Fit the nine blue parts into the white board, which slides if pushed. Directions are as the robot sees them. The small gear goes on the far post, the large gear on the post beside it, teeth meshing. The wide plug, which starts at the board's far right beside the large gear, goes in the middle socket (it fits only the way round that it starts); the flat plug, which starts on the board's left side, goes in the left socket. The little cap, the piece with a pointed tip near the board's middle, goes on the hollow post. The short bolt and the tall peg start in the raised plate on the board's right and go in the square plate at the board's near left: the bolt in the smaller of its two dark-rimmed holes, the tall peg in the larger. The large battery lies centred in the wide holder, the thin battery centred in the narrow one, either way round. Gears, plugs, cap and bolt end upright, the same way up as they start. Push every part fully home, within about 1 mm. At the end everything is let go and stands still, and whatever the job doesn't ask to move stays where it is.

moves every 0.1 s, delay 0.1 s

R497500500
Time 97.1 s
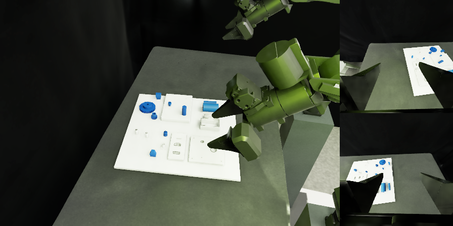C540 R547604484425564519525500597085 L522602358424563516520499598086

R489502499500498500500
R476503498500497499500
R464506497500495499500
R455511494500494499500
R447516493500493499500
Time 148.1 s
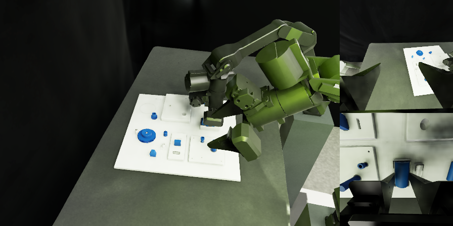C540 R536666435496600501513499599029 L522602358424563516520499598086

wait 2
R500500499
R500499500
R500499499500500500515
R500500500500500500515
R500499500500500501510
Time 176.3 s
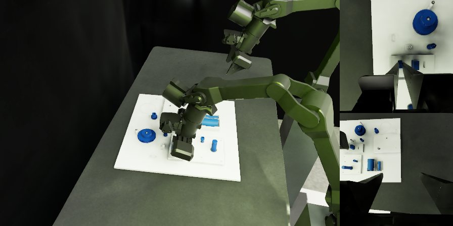C540 R552632472458591505512500599086 L505665401469595503511500599006

L501503500
L501502500
L501503499
L500503499
L500502499
hold
L501502500
hold
L501502500
L500500500
L499497500500500500494
L499497501501500501517
L500498501501500501517
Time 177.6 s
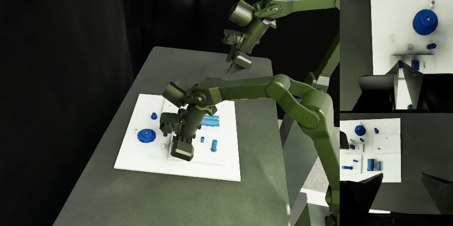C540 R552632472458591505512500599086 L505665401468595503511500599007

L500499500500500500516
hold
L500498500
hold
hold
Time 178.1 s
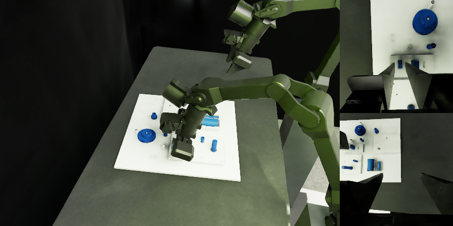C540 R552632472458591505512500599086 L505665401469595504511500599024

L500495500
L500491500
L499489503
L498489504
L498494503
hold
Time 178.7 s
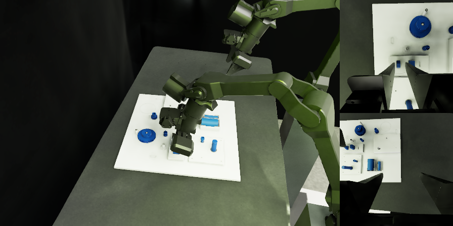C540 R552632472458591505512500599086 L504660403468595504511500599024

hold
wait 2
L497500506500502501500
L490500522501508503500
L483500539501514506500
L481500549501518508500
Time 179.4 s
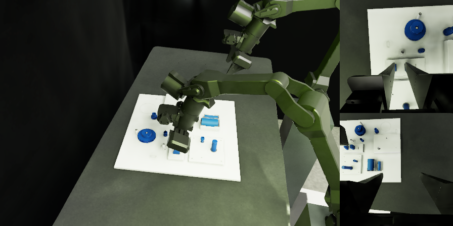C540 R552632472458591505512500599086 L500661410465593507520500598024

L483500546501516507500
L490501532500511505500
L496500514500505502500
L499501502
hold
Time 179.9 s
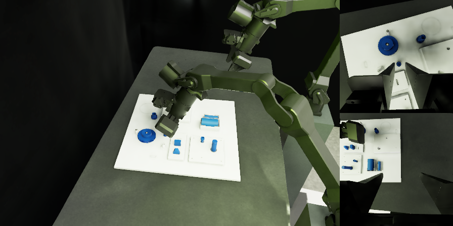C540 R552632472458591505512500599086 L496661424461591514536501593024

hold
hold
hold
L500506501
L499518501
L499523500
